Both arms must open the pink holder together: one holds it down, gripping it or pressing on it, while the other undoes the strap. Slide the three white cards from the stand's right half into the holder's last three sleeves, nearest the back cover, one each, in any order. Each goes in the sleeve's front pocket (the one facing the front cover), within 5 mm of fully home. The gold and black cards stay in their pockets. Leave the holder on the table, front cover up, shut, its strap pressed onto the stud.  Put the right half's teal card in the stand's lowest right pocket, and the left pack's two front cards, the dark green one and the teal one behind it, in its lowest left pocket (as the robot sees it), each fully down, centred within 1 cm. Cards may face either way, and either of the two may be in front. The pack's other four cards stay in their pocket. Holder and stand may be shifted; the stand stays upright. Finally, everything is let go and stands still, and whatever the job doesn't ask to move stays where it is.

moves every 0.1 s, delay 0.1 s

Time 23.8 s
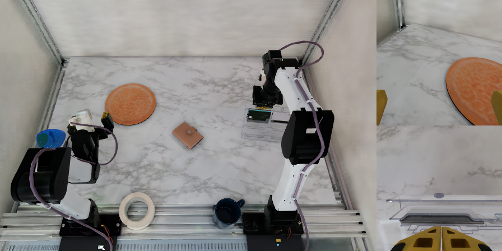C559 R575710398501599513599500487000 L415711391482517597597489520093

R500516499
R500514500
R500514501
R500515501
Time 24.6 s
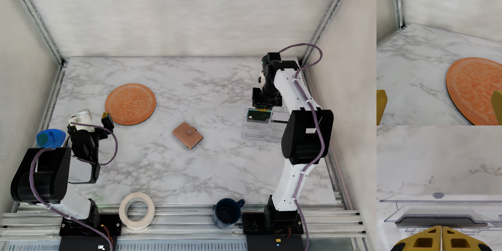C559 R575712397501599512599500487000 L415711391482517597597489520093

hold
R500503500
R500503500
R500503500
R500503500
R500503500
R500503500
R500502500
R500502500
R500503500
R500502500
R500502500
R500502500
R500502500
R500502500
R500502500
R500502500
R500502500
R500502500
R500502500
R500502500
R500502500
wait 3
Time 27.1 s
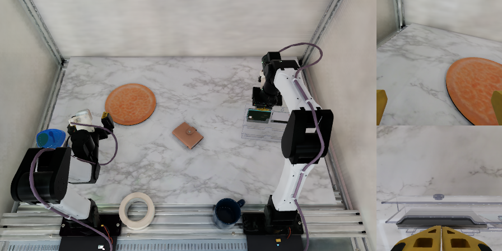C559 R575712398501599513599500487000 L415711391482517597597489520093

hold
hold
hold
R500502500
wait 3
R500508501
R500509501
R500511501
R500512500
R500512496
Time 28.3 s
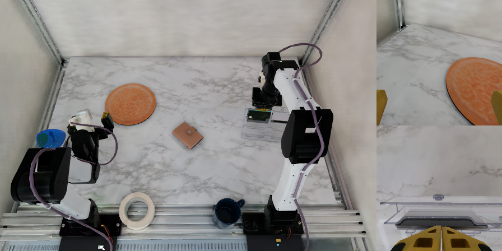C559 R575712397501599512599500487000 L415711391482517597597489520093

R499511492
R499511488
R499510484497500500500
R498509483496500500500
R498508480495500500500
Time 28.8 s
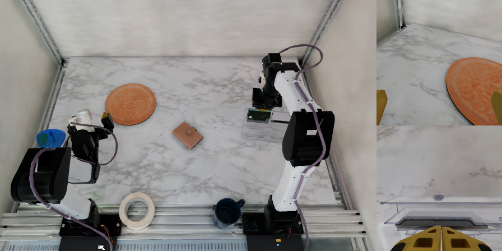C559 R575712397501599515599501487000 L415711391482517597597489520093

R498507478494500500500
R497507476493499500500
R497507473493499500500
R497506472493499500500
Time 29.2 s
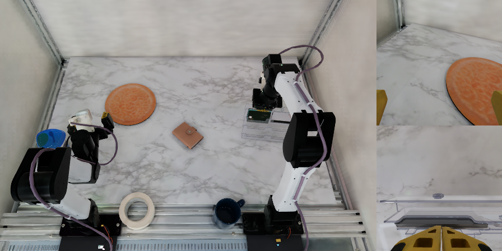C559 R575712397501599516599501487000 L415711391482517597597489520093

R497506475493499500500
R496504480494499500500
R496501487497499500500
R496501491
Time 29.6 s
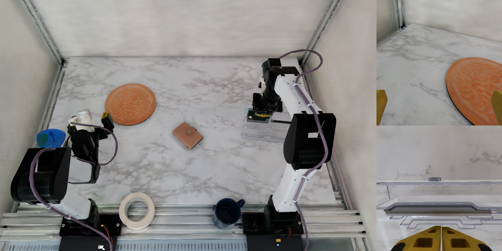C559 R575714392502599511599500487000 L415711391482517597597489520093

R500500500500500500500
R500500500
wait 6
R499492501502500500500
R499484502503500500500
R499483505503500500500
R499483507
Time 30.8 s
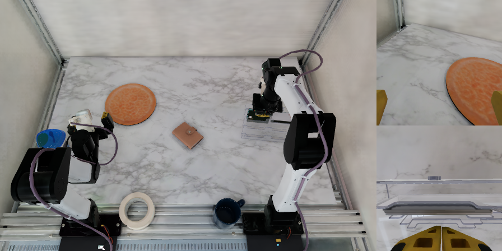C559 R575714392502599511599500486000 L415711391482517597597489520093

R499486508
R499491506
R499495504
hold
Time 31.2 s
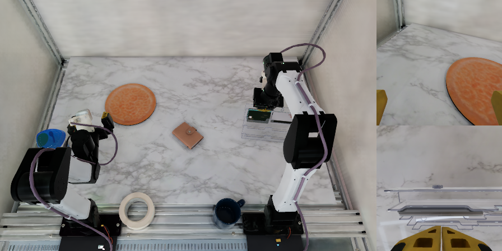C559 R575709396501599515599501486000 L415711391482517597597489520093

hold
R499499498
hold
hold
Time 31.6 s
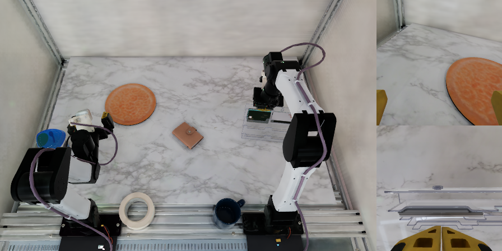C559 R575709396501599514599500486000 L415711391482517597597489520093

hold
R499503500
R499506501498500500500
R499506502
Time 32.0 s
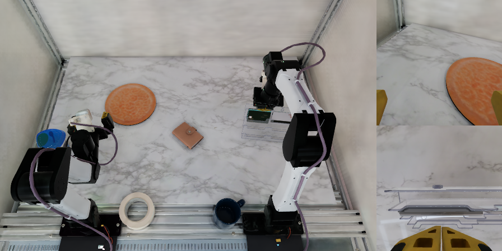C559 R575709396501599513599500486000 L415711391482517597597489520093

R499508502
R499507502498500500500
R499505501
R499504501
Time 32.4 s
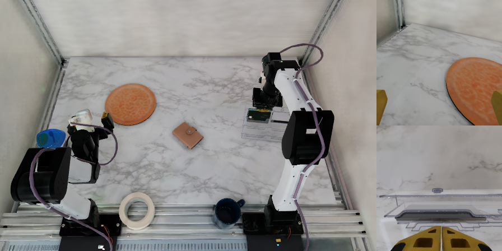C559 R575712396501599511599500486000 L415711391482517597597489520093

hold
hold
hold
hold
R499502500
hold
hold
hold
R499508501
R500510501
R500511501
R500511499
R500511499
R500510499
R500510499
R500510499
R500509499
R500509499
R500500500
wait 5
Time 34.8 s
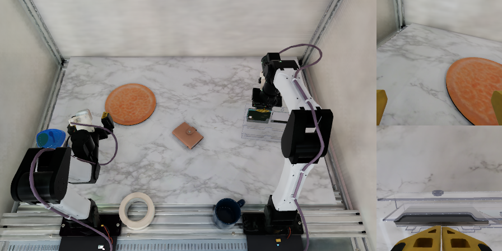C559 R575712396502599510599500486000 L415711391482517597597489520093

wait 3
R500498501502500500500
R500497502
R500497503
R501498504
R500500504
R500502504
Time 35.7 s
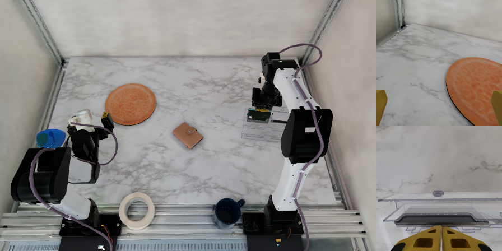C559 R575712397502599510599500486000 L415711391482517597597489520093

R500502503
R500502502
R500503502
R500502502
R500502501
R501502501
R501502501
R500503500
R501503499
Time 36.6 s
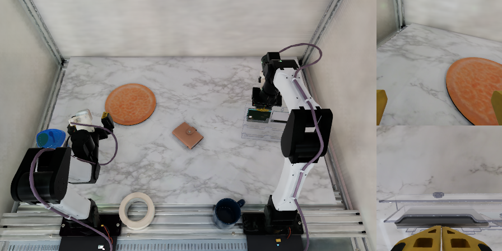C559 R575712397502599511599500486000 L415711391482517597597489520093

R500503499
R500503498
R500503498
R500503498
R500503493498500500500
R499503489497500500500
R499502485497500500500
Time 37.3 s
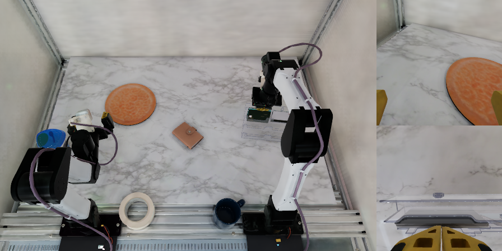C559 R575712398502599512599500486000 L415711391482517597597489520093

R499501481496500500500
R499500481496500500500
R498499480495500500500
R498499478494500500500
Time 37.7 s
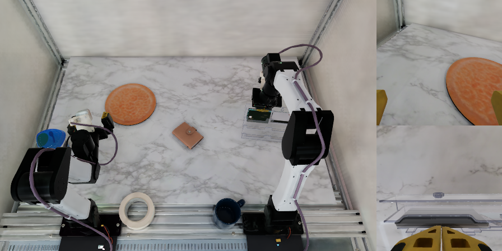C559 R574712397502599513599500486000 L415711391482517597597489520093

R498499475494500500500
R497498472493500500500
R497498470492500500500
R498498473492500500500
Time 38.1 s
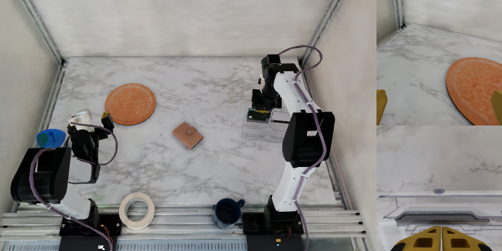C559 R574712396502599514599500486000 L415711391482517597597489520093

R499497476493501501500
R500494482495501501500
R500493486497501501500
R500500500500500500500
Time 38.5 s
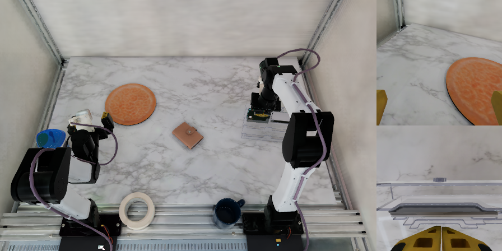C559 R574714393502599510599499487000 L415711391482517597597489520093

hold
hold
R500499498
R500499496
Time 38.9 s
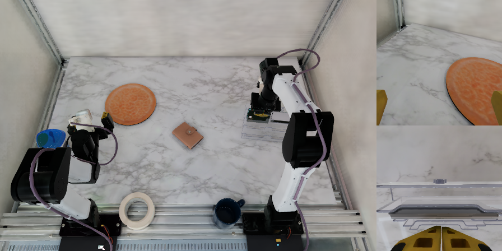C559 R574715393502599510599499487000 L415711391482517597597489520093

R500499496
R500499497
R500499498
hold
R500499498
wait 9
